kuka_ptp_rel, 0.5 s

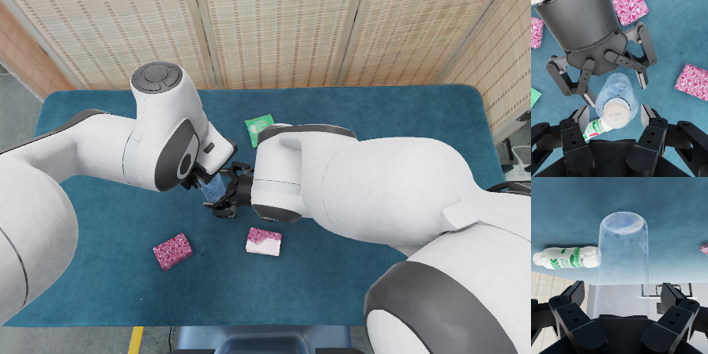R joints 1 30 26 -127 116 145 -25, 496 114 83, 27 82 -50, -95 32 1, 85. L joints -9 5 -6 -132 0 136 68, 500 115 177, -1 0 -100, -78 62 0, 60. Camera 213 -37 843, 38 2 -92, -1 -100 -3

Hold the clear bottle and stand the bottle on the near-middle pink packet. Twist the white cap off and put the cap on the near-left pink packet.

R: PTP_REL {A1 0.07, A2 0.02, A3 -0.05, A4 0.03, A5 0.04, A6 -0.01, A7 -0.01}
R: GRIP(85.0)
L: PTP_REL {A1 -0.14, A2 -0.01, A3 0.09, A4 0.08, A5 0.00, A6 -0.08, A7 -0.02}
L: GRIP(60.0)
